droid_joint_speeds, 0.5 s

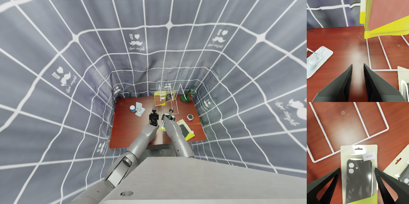R joints 5 4 12 75 -38 -36 -45, 479 -109 39, 35 -15 -93, -40 -92 -1, 89. L joints 2 9 -36 -67 27 4 -29, 544 53 55, 82 1 -58, 1 -100 -1, 29. Torso joints -65. Base. Camera 161 59 973, 50 0 -87, -1 -100 0

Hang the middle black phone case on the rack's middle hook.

[-0.02, 0.00, -0.03, -0.04, -0.01, -0.03, -0.02, 0.01, 0.00, 0.00, 0.00, 0.00, 0.00, 0.00, 0.00, 0.67, 0.000, 0.000, 0.000, 0.000]
